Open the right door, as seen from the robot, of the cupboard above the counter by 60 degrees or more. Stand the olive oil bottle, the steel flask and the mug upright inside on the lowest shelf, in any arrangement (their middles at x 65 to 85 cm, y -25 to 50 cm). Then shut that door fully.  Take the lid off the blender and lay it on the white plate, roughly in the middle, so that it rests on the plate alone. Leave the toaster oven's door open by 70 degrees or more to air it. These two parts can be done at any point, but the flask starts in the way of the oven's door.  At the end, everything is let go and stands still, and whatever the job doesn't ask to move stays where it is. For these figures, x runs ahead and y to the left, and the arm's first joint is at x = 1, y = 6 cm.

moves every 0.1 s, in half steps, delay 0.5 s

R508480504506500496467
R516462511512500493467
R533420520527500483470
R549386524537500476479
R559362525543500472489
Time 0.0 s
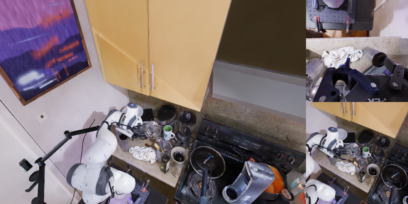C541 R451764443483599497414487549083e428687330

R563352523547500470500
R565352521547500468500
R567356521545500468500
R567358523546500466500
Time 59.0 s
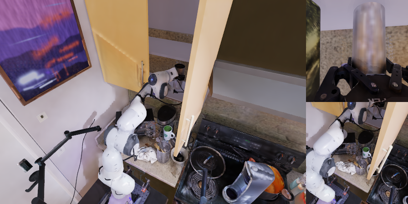C541 R554661518562533572424501565076e456684382

R500476492504500494500
R500476492504500494500
R500478492
R502486494
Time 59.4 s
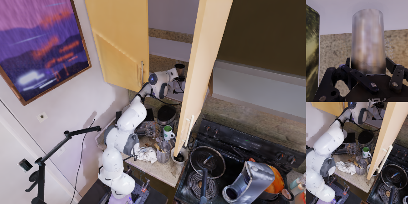C541 R554665519561536571424500565083e456685382

R502492496
R502498498
R489500481
R473500467
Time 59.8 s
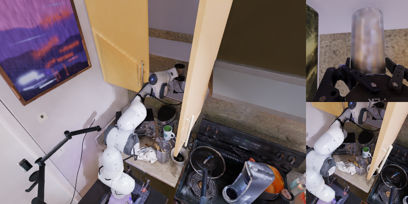C541 R554664519561535571424500565083e456685382

R454502444
R435504427
R422508416
R433514433502500506500
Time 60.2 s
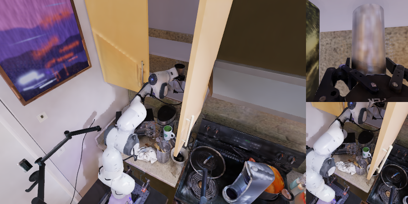C541 R554662518561534571424500565083e456684381

R435524431502498506500
R437534427502498506500
R437540425502496506500
R440552421502492504500
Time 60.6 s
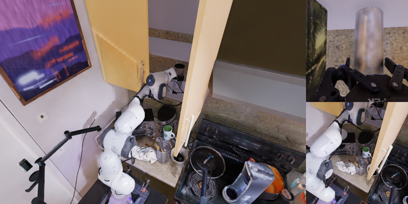C541 R550660512562533571424503565083e453683376

R442564419502488504500
R445574421502484502500
R451584422502480504500
R455588424502478504500
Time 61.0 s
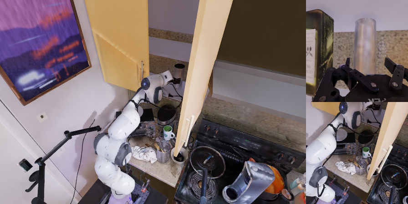C541 R543660503561533572423502564083e447681364

R457590426502476504500
R462568444502482504500
R462570448502482504500
R462572450504480504500
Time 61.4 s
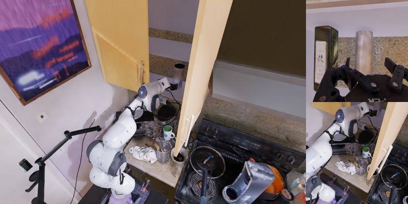C541 R537666493558532575420502561083e442681352

R464582448504478504500
R468592451504478504500
R470596453504478504500
R470594459504480502500
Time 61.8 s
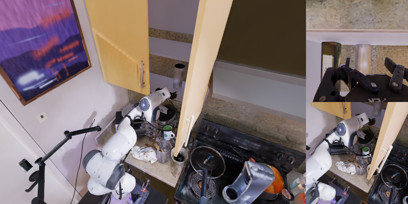C541 R534677483551532580416502554083e442683339

R474594465504480502500
R479594471504482502500
R483596477504484502500
R485566485504488502500
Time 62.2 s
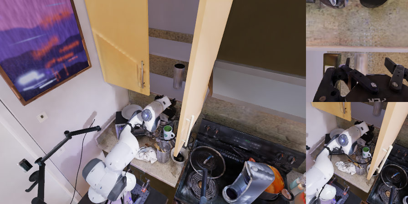C541 R532688476545532583412502547083e445687329

R489566487502486502500
R492568490500486502500
R499580488500484500500
R496560492500486500500
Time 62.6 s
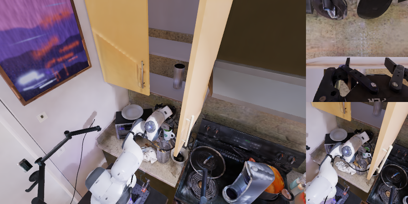C541 R531703471538532587408502540083e450692320

R498562494500484500500
R500566494498482500500
R506578494496480500500
R502558496498484502500
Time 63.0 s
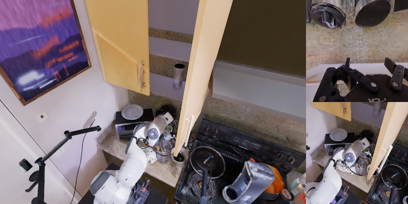C541 R531715469534533588406501535083e456695316

R504560498496480502500
R508564498492476502500
R514578499490474502500
R514554501494478502500
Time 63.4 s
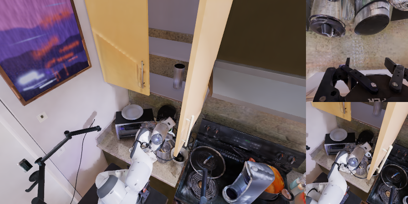C541 R532726468528535589404502529083e463699314

R518554503492476502500
R524558505490474502500
R532572505486470501500
R528552505492476502500
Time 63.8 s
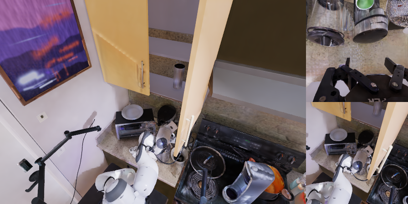C541 R533738467521539590402503522083e471704311

R530554507492476502500e556546505
R532560507490474502500e556544511
R536572506486470501500
R532552507490478502500
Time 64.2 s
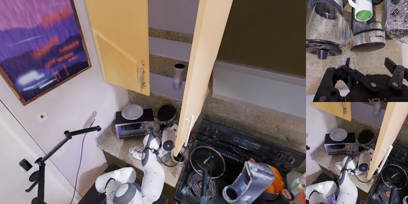C541 R535749467511545589401503511083e479711310

R534554510490476504500
R534560510490474504500
R540574508486472503500
R536552510492478504500
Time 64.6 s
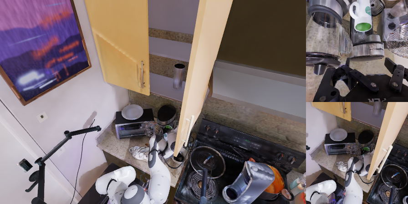C541 R539760467501551586400504498083e486716310

R533556514492480504500
R531562517492480504500
R531560515492482502500
R527564523494486502500
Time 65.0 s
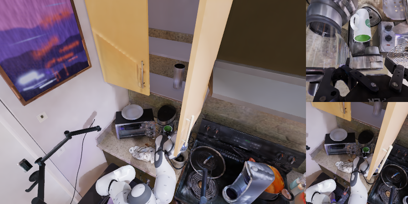C541 R542771467491558581401503486083e492720313

R521562529494488502500
R517548525496492500500
R515542527
R515534525
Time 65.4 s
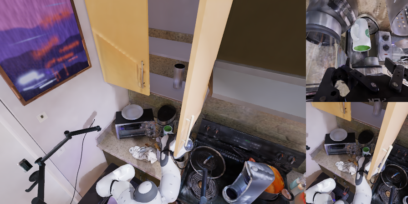C541 R544781468482562576403501476083e499724317

R517532523
R519526523
R519522521
R521516521
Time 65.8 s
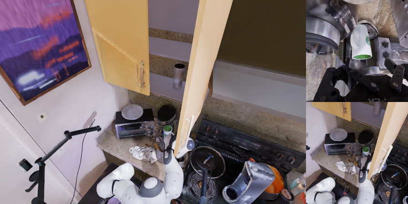C541 R545791471477564573405500470083e504726322

R521514519
R523512519
R523512517
R523512517
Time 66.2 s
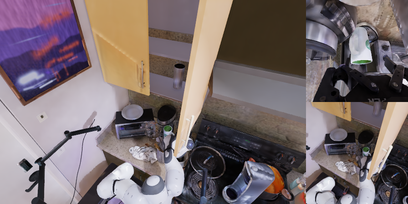C541 R543796474475565572405499468083e506728325

R523508515
R524504511
R524500509
R526498509
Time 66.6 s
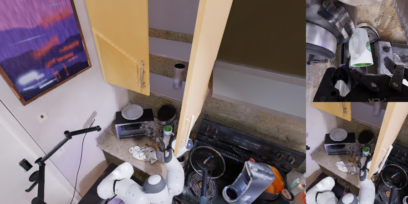C541 R543799475475565572405499468083e507729327

R526496507
R526496507
R520498507
R514500507
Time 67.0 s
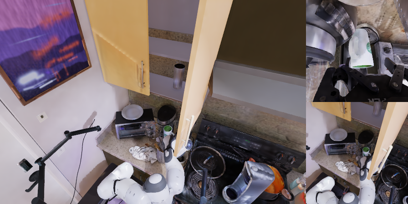C541 R543800476475565572405499468083e508729328

R506500504
hold
hold
hold
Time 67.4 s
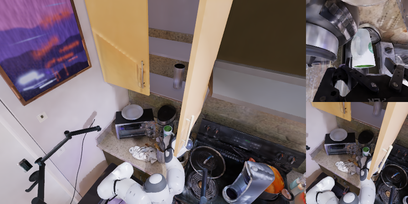C541 R544800477476565572405500469083e509730328

hold
hold
R496506504500498502500
R494514510502494502500
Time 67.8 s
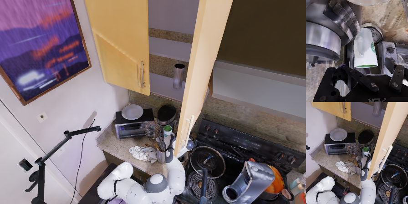C541 R546800478477564573405500469083e510731329

R489528522504488502500
R485540531508482502500
R482542535508482504500
R482540535506484504500
R487532531504490502500
R489524526504492502500
R495512514
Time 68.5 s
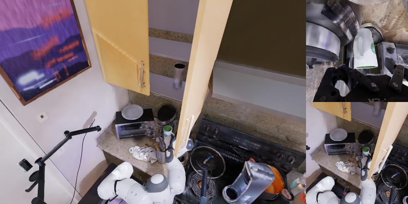C541 R545802479475564573405500468083e511733330

R500504506
hold
hold
R498500494500498498460
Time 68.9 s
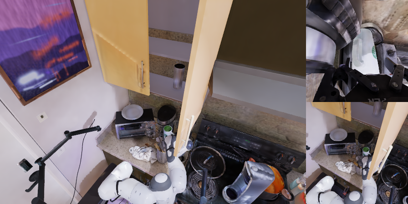C541 R542808484470561573407499463083e514739333

R492498492500498498460
R487498487500498498461
R481496483500498498471
R481496483500498500460
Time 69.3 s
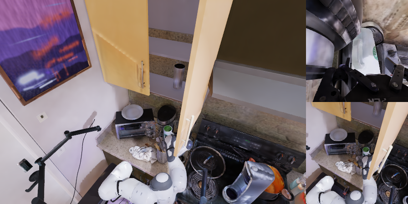C541 R542809486469560573408499462083e515740335

R483496483500498500460
R485494487500500500460
R486494489500500500466
R486492489500500500476
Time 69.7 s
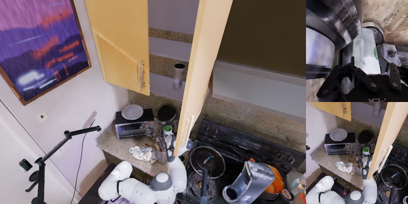C541 R542809486469561573408500461057e515741335

R488492491500500500485
R494490492500500498486
R496490494500500498486
R498490498500500498486
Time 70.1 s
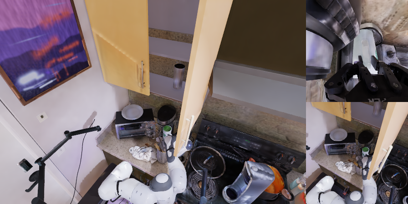C541 R541810485469561573408500461020e515741334

R500492500
R502492502
R504494502
R504496502
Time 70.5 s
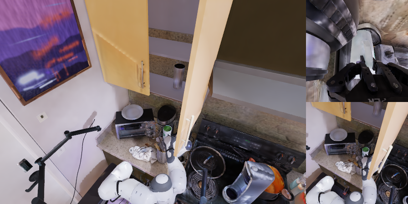C541 R540810484468561573408499460014e515740333

R502492502
R500488502
R494480498500498502490
R488474493498494502490
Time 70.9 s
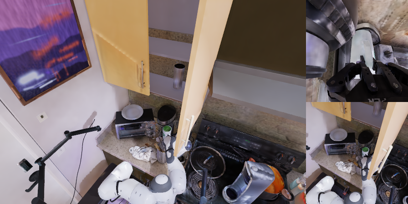C541 R539809484468561573408500460014e514740332

R481476487496490502490
R477478479492486502490
R477486473488488499490
R481490469484488497490
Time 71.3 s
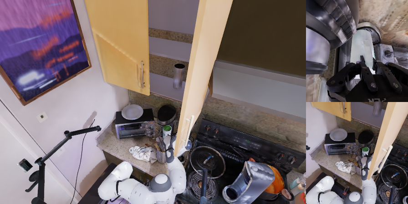C541 R539808484469561573408501460014e514739332

R486494465482490495490
R490494461480492495490
R498488456484494495490
R506482450486496497490
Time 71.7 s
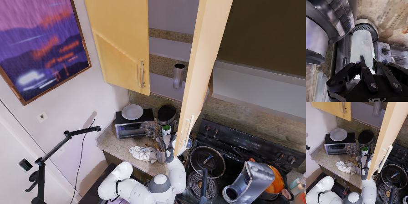C541 R537804483467562571410502457014e513737332

R517474443490498502490
R523468439494500504490
R525462437496500504490
R523460439
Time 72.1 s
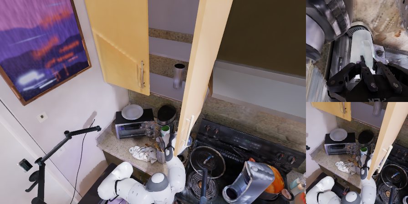C541 R536803479466568565412502452014e511732331

R519462445500498506490
R516464453502498506490
R507474470502496508490
R501484484502496508490
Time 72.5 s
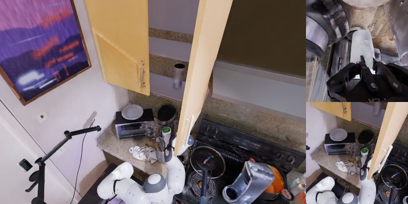C541 R538799471467572562413502451014e507728327

R496490496502496508490
R496492502502496506490
R496492502502496506490
R496492502502496506490
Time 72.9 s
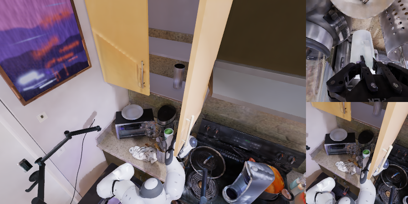C541 R542794463468572561412502452014e504727322

R500492502502498506490
R504494502
R506496504
R504498504
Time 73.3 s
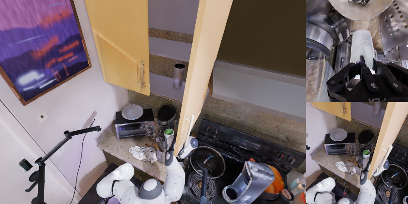C541 R543794462468572561412502452014e503727321

R500500504
hold
hold
hold
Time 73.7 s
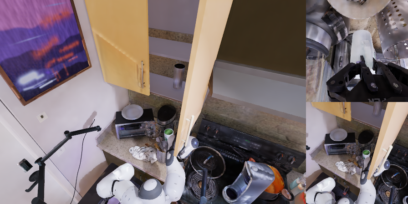C541 R542793461466571561413500451014e503727321

hold
R498496502502508500490
R496490504502516500490
R490474508502532500490
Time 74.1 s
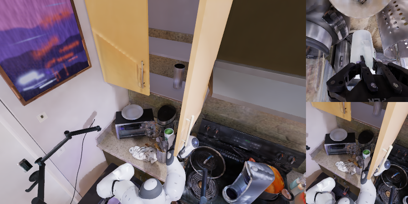C541 R542792462465571561413500451014e503727321

R480460509502546500490
R472444503500552500490
R466436494496556498490
R463426486494556496490
R461418482494554496490
R459406478496552496490
R461400476498552496490
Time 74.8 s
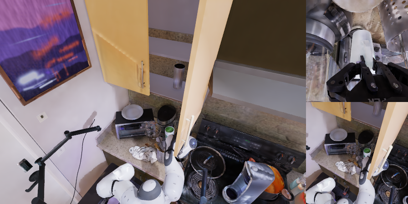C541 R542786465474568569406500465014e499724319

R461390476500550496490
R463386476502550496490
R463384476504546496490
R463384478504542498490
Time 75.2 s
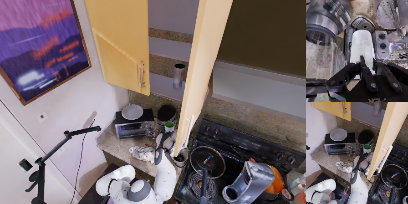C541 R538772465489567574401500485014e489715315

R461384476504534498490
R461384474504528500490
R459382468502520502490
R460376462500514502490
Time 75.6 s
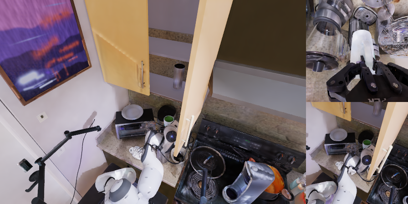C541 R532751463508565576400502508014e472704312

R462370460500508504490
R464368460500504504490
R467366466
R473366475498500504490e492492508
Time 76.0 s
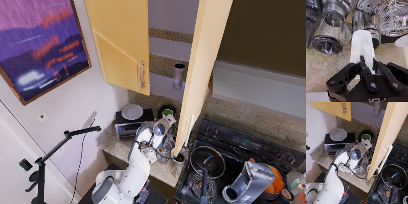C541 R526730460521562575403504523014e456700309

R479366487498498504490
R482364497496494502490
R490362508496492502490
R497360518494488500490
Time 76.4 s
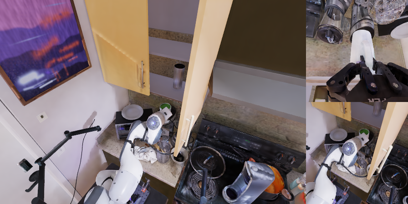C541 R520708454523561576403504526014e451702306

R503360526494488500490
R505358532492488498490
R510372546492490498490
R515386561492492498490
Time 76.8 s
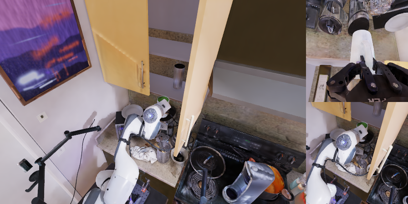C541 R514683448519560577403502522014e451702306

R524416589492496498490
R529442609492498498490
R532474628492500496490
R534496634492502496490
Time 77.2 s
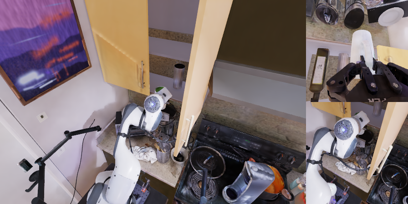C541 R511663446513560579401502515014e455698312

R532508624492504496490
R535510622494506496490
R536508624498508496490
R537508618498508494490
